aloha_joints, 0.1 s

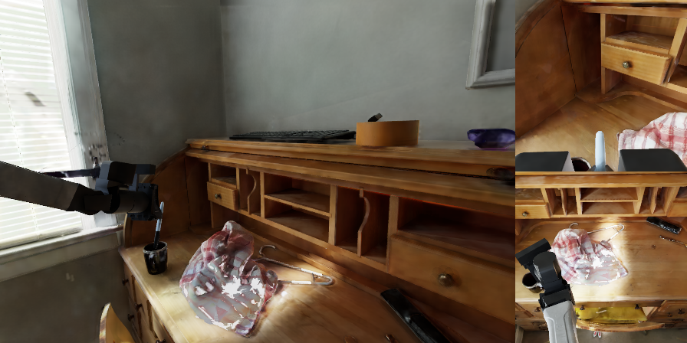R joints 19 103 73 12 -18 -6, 488 220 208, 76 58 -30, 61 -79 0, 8. Camera 256 -534 467, 63 76 -18, 77 -64 -3
[0.334, 1.799, 1.271, 0.209, -0.308, -0.102, 0.11]

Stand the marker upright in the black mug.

[0.397, 1.849, 1.240, 0.400, -0.236, -0.052, 0.00]
